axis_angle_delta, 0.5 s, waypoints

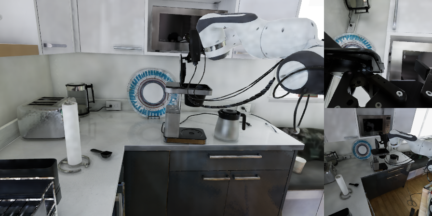R 884 -126 538, 98 8 -20, 19 3 98, 87. Camera 53 623 537, 76 -58 -29, -60 -80 4

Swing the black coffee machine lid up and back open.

position: 1.7 2.1 -0.2; rotation: 0.25 -0.97 0.03 1.5
